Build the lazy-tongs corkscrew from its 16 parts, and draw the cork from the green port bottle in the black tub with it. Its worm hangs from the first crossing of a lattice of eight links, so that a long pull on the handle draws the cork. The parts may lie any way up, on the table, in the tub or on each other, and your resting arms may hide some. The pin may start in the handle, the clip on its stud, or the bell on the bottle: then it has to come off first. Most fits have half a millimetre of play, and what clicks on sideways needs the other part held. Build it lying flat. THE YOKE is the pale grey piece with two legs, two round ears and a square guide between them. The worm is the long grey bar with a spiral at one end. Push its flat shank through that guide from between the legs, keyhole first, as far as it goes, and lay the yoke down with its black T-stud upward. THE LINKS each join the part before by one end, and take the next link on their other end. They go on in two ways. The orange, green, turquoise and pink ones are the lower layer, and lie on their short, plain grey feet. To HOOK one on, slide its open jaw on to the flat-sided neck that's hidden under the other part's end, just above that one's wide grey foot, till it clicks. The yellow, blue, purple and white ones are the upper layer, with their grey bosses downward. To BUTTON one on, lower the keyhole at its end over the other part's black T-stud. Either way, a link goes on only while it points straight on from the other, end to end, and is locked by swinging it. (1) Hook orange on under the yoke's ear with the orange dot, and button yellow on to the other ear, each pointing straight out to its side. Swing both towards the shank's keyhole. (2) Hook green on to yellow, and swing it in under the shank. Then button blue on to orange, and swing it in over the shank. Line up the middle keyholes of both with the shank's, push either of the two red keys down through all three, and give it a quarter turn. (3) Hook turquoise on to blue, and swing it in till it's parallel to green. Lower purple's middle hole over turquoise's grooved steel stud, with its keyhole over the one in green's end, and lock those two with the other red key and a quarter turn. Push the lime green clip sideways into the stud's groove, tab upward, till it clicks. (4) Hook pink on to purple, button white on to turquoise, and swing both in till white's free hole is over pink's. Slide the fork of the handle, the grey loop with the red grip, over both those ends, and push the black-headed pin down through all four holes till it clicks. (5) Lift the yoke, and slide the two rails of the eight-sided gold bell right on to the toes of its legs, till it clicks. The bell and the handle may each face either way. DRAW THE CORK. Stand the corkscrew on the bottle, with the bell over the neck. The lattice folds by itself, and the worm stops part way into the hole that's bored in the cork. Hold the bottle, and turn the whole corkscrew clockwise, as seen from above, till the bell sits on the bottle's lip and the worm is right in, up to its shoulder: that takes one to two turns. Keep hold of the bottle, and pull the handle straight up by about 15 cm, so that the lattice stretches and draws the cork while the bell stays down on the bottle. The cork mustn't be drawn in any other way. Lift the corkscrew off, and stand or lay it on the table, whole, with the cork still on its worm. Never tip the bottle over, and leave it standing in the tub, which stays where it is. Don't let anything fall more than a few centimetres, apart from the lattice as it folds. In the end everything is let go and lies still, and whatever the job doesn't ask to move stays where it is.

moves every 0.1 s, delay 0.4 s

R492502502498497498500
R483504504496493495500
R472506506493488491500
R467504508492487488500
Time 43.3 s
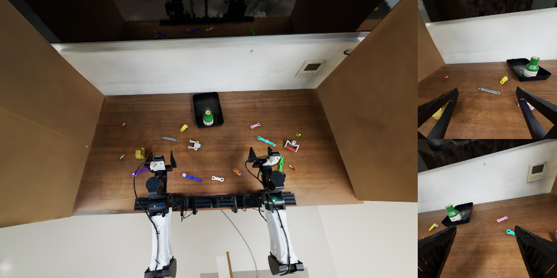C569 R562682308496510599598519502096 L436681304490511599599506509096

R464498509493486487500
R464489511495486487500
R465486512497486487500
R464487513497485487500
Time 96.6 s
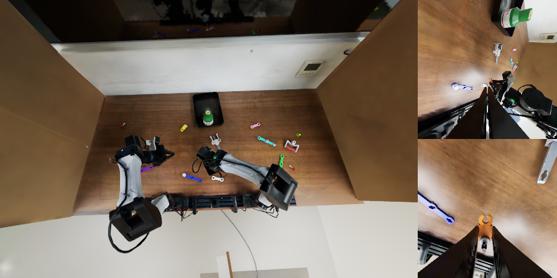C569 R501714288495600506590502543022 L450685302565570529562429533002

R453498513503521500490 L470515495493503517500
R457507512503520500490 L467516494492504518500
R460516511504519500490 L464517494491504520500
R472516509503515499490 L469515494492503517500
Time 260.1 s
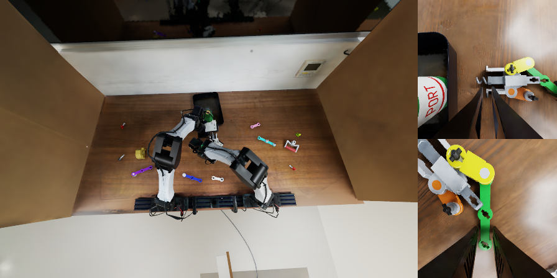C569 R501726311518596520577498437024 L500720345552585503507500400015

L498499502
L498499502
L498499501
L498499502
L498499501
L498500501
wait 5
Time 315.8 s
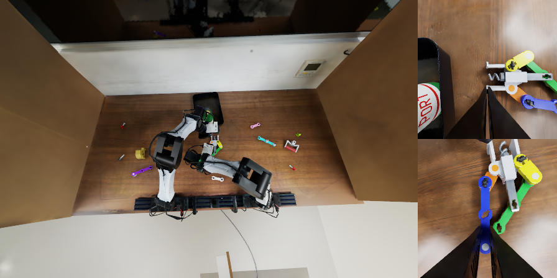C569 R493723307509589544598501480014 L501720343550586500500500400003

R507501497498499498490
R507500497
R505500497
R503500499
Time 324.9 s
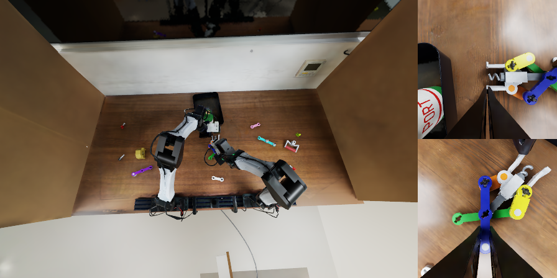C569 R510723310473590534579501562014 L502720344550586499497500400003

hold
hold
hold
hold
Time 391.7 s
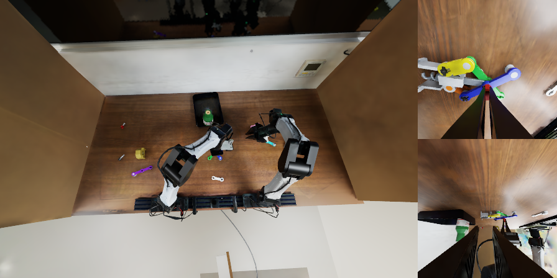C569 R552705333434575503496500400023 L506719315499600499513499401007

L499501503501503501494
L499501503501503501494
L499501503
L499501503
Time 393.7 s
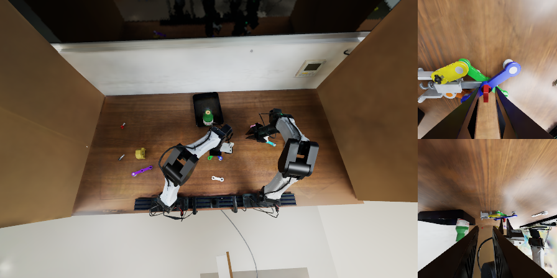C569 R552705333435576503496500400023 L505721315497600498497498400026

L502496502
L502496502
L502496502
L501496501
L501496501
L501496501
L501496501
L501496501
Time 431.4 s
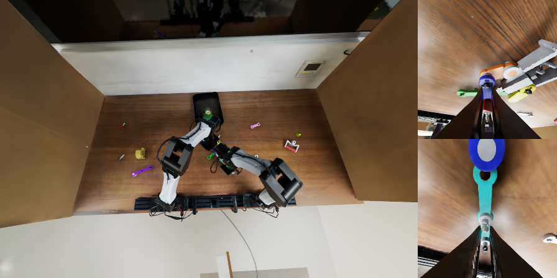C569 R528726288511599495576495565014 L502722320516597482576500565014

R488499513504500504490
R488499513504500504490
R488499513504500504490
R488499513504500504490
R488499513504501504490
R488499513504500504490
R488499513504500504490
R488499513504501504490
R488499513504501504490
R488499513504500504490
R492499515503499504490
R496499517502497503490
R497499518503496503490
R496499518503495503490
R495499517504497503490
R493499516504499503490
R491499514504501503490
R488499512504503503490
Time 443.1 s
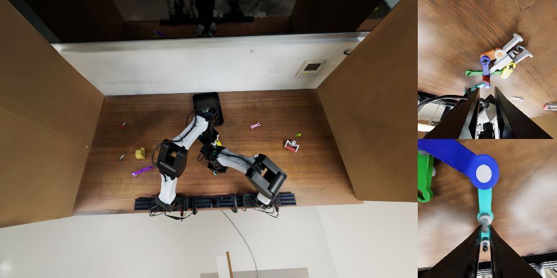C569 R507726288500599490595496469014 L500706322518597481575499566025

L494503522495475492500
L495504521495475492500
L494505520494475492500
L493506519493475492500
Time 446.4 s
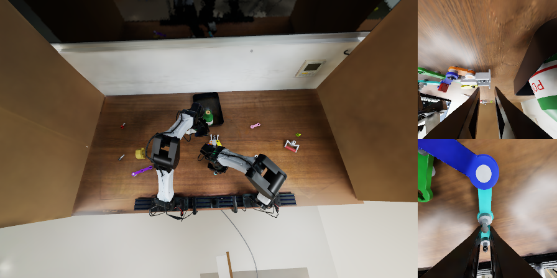C569 R508726288500599490595496470014 L497714343550587498506499600025

L504510499
L505511499
L504511498
L503510498
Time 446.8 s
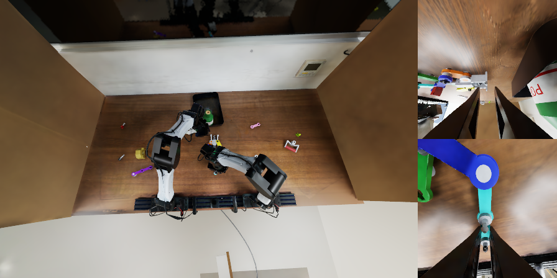C569 R508726288500599490595496470014 L497716344551586500504498600025

L503508499
L502506499
L501505499
L501504499
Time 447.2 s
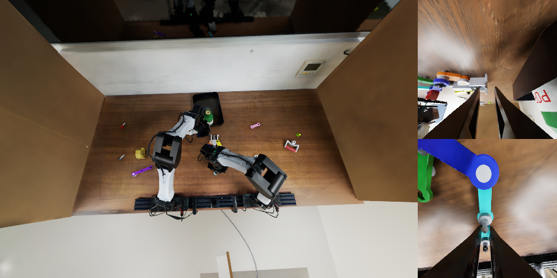C569 R508726288501599490595496470014 L499718344551586500503498600025

L500504499
L500503499
L499502500
hold
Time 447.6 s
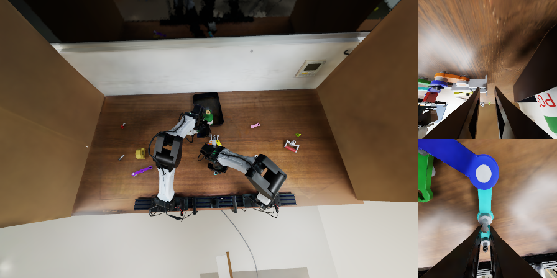C569 R508726288501599490595496470014 L499719344551586500503498600025

L499501500500499501475
L500501501500500501475
L500500500500500501492
hold
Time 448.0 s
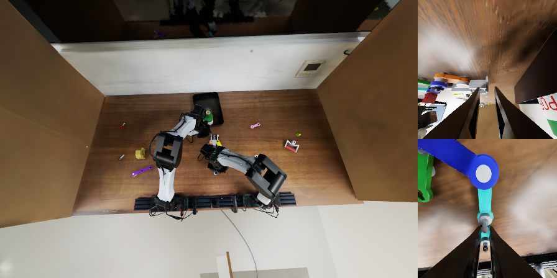C569 R508726288501599490595496470014 L499720344550586499503499600025

hold
hold
R498500500500503500490
R496500501500505500490
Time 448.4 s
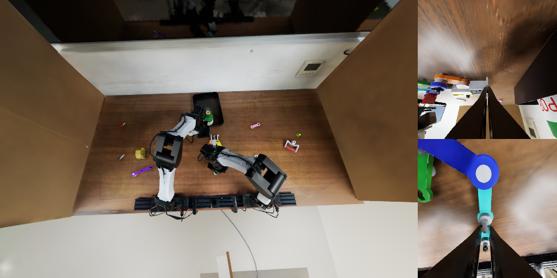C569 R508726288501599490595496470014 L499720344550587500502499600003

R495500502500508500490
R493500503500510500490
R491500503500511500490
R490500504500512501490 L499499502
R488500505501512501490 L498499503
R487500505501512501490 L497499503
R485500506501512501490 L498499503
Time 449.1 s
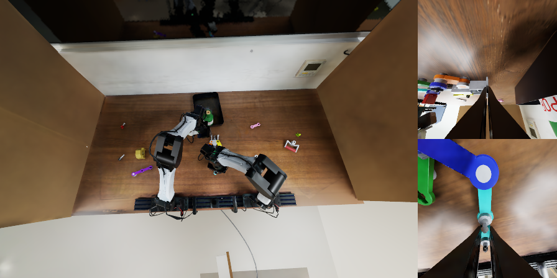C569 R508726288500599490594496465014 L500720343550587499503499600003

R484500506501513501490 L498499503
R484500506501513501490 L498499503
R484500506501513501490 L498499503
R484500507501513501490 L498499503
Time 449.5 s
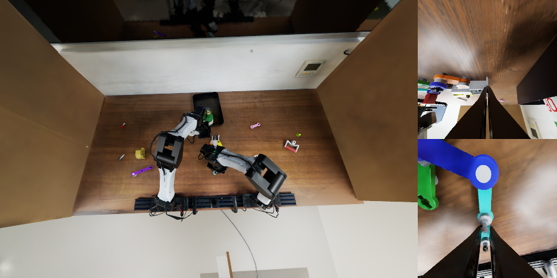C569 R507726288500599489590496458014 L501720343550587499504499600003

R484500507501513501490 L498499502
R486500506501511501490 L498499502
R488500505501508501490 L498499502
R489500505501506501490 L498499502
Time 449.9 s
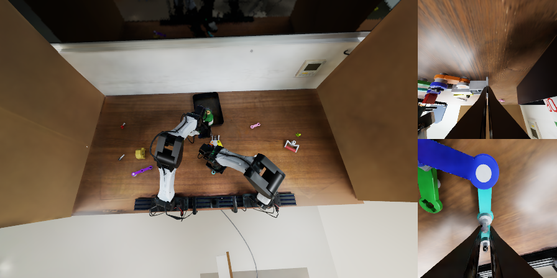C569 R505726289499599489586495450014 L501720343550587498504500600003

R490500505501505501490 L498499502
R490500505501504501490 L498499502
R490500505501504501490 L498499502
R491500504 L499499502
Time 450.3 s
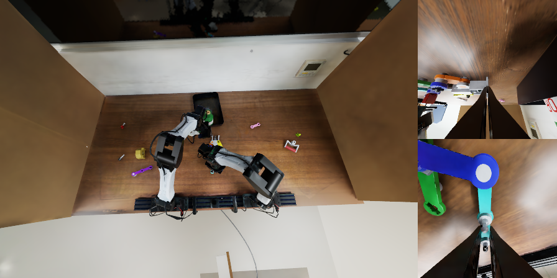C569 R504726289498599490583495444014 L501720343550587498504500600003

R494500502
R495500502
R496500501
R496500501
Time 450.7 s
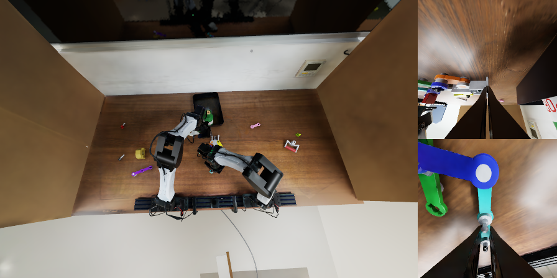C569 R503726290498599490581495441014 L500720343550587499503500600003

R497500501
R498500501
R498500501
R498500501
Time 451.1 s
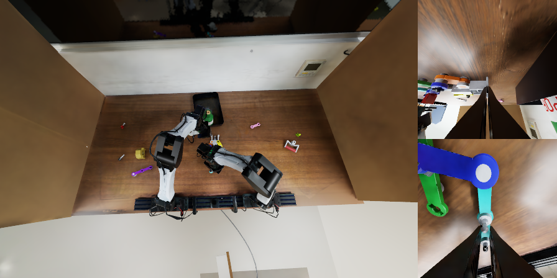C569 R503726290498599490580495440014 L500720343550587499503499600003

R498500501
R498500501
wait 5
R498500503500503501490
R497500505500507501490
R498501504500506500490
R499501504500505500490
R500501503
R501501503
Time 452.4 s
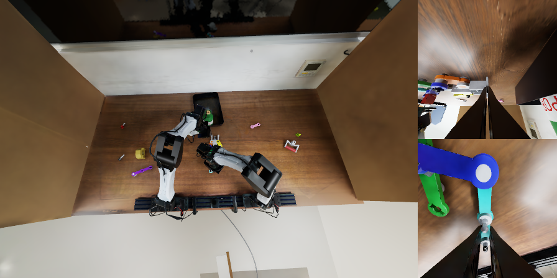C569 R502726290498599490579495439014 L500720343549587499503499600003

R501501502
R501501502
R501501502
R501501502
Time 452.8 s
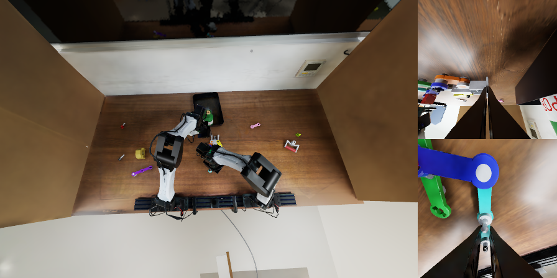C569 R502726290498599490577495436014 L500720343549587499503499600003

hold
R500501501501500500530
R500501501500499500530
R500500501500499501521
R499497502
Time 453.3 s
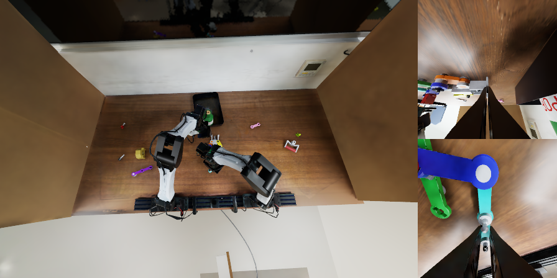C569 R501726291498599490576495435014 L500720343549587499503499600003

R499497501
R499497501
R500498501
R501498500
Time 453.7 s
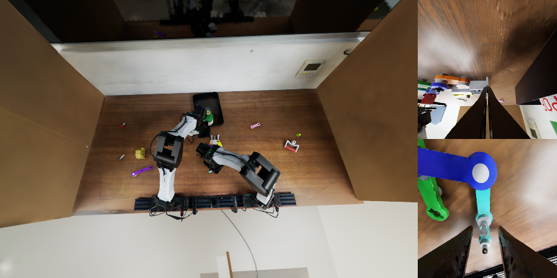C569 R502727290498599489575494435042 L500720343549587499503499600003

R501498500
R502498500
R501498500
R501498500
R501498499
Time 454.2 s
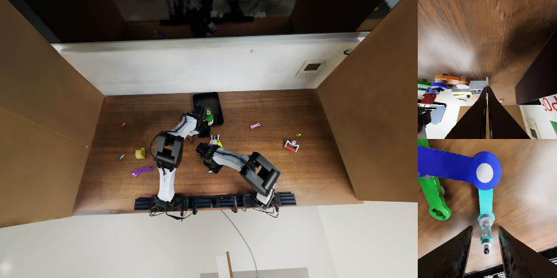C569 R501727291497599490576495435042 L500720343549587499503499600003

R501498499
R500498500
R499498501
R499498501
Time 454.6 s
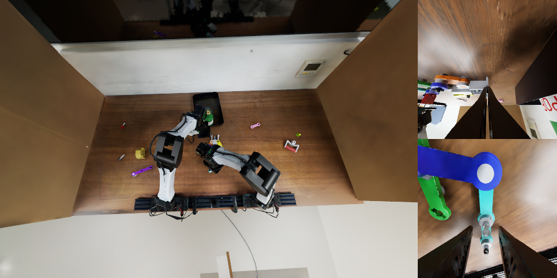C569 R501727291497599489576495436042 L500720343549587499503499600003

R499498501 L500500500500500500520
R499498501 L500500500500500500520
R499498501 L500500500500500499514
R499498501
R499498501
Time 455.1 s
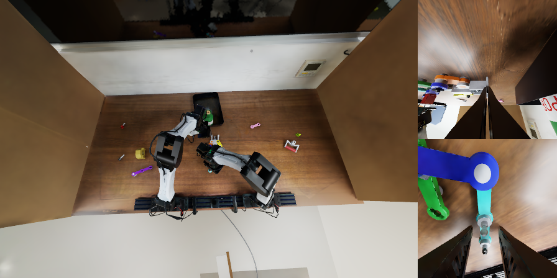C569 R502727290497599489576495436042 L500720343549587499503499600006

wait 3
R499496501 L498498499
R499494501 L495496499
R499490502 L493493499
R499487503 L491489499
R497483504 L491484499
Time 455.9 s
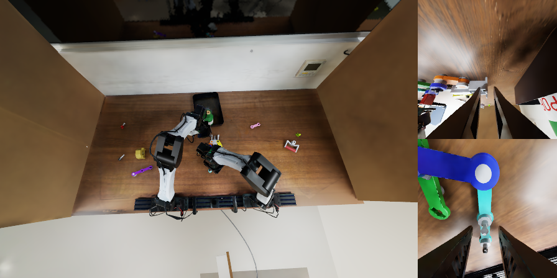C569 R501726290497599489576495436042 L500720344549587500503499600022

R495480506 L492479500
R493479507502500502500 L492471503
R493479507502500502500 L492464505504500499500
R494485506 L495457506505500499500
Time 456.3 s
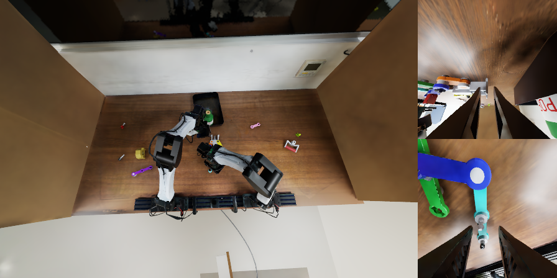C569 R503724290498599489576494435042 L498720343549587498503500600022

R494491506 L498454506506500498500
R495494505 L488462499505499501500
R495495504 L475473490504497503500
R495495504 L464481483503496506500
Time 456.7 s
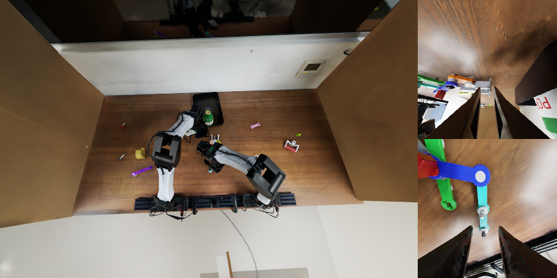C569 R503719290498599489576494435042 L495717342548587495502504600022

R495495504 L457490475501495509500
R496497503 L456495474500495510500
R498499501 L456496473499495511500
L456496473500495511500
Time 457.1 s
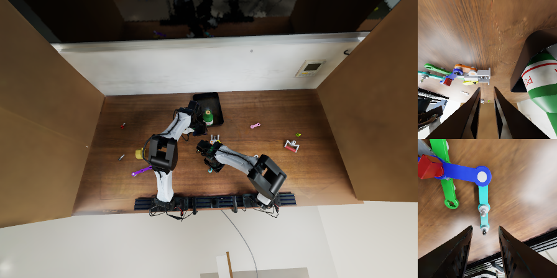C569 R502718291497599489576495435042 L492709341548588498500502600022

L456496473500495511500
L456496472500495511500
L455497472499496511500
L456497471499496512500
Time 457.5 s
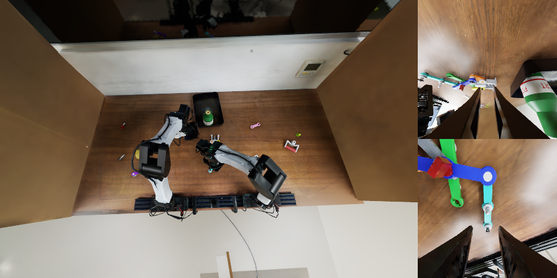C569 R501717292496599490576497435042 L479708335541591500494503600022

L456498471499496512500
L456498470498496512500
L455498470498496512500
L455499469498496512500
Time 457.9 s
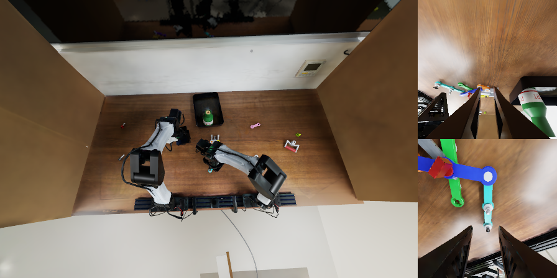C569 R501717292496599490576497435042 L466707328534594502487503599022

L456499469498496512500
L457499468498496512500
L457499468498497512511
L457499467497497512511
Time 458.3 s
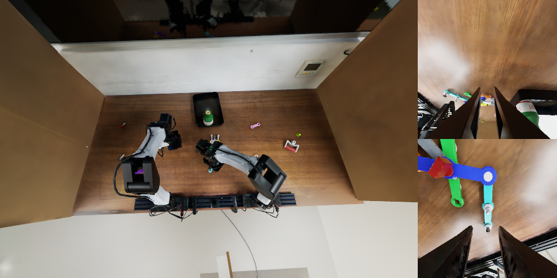C569 R501717292496599490576497435042 L454707321525597503480503598022

L457500468497497512505
L457500467496497512500
L457500466496497512500
L458500466496497512500
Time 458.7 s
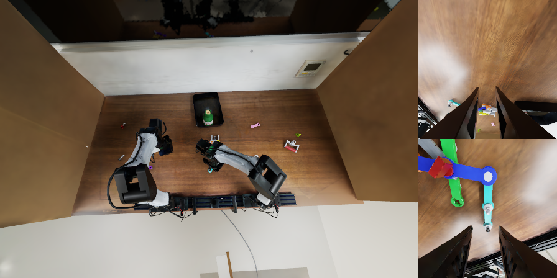C569 R501717292496599490576497435042 L441707314516599503473501596030

L459500466496498512500
L459500466495498511500
L460499466495498511500
L473499474496500509500
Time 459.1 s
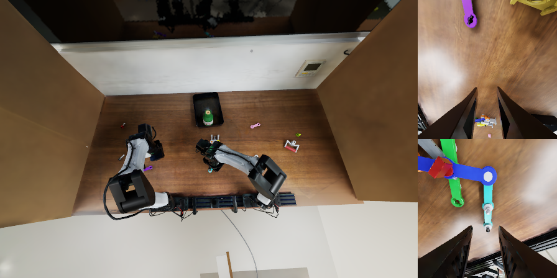C569 R501717292496599490576497435042 L427707306507600503466500594032

L477503476496500508500
L478506478496500508500
L477507477496499508500
L480506479496500507500
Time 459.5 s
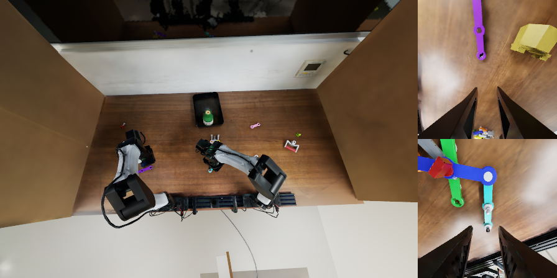C569 R501717292496599490576497435042 L415707299499600501461499592032

L485504482497500506500
L490506485497501505500
L494508487497501504500
L496508488497501503500
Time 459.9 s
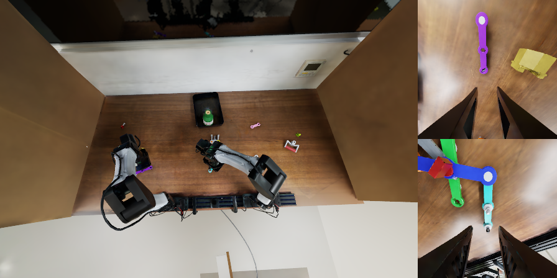C569 R501717292496599490576497435042 L408709295494600499459498591032

L497509488497501503500
L497510489496501502500
L497511488496500502500
L498510488496500502500
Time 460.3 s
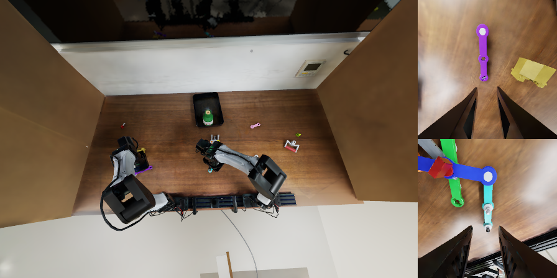C569 R501717292496599490576497435042 L405711293491600500458497591032

L499509487495500501500
L500507488495501501500
L499506489495501501500
L499505489496500501500
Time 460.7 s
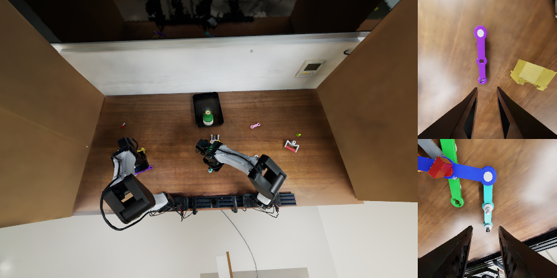C569 R501717292496599490576496435042 L404712293490599501459495591032

L499505489496500502500
L500504491496500501500
L499502495
L499500498
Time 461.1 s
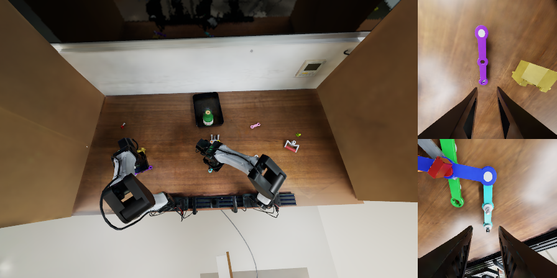C569 R501717292496599490576496435042 L404713293490600500459496591032

hold
hold
hold
hold
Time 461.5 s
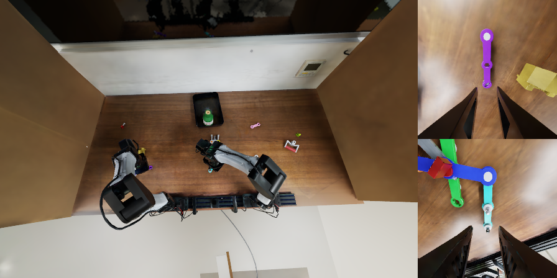C569 R501717292496599490576496435042 L404714291489599497459498591032

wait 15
L498506499
L496512498
L496517497
L500520495
L502519494
L503516494499501500500
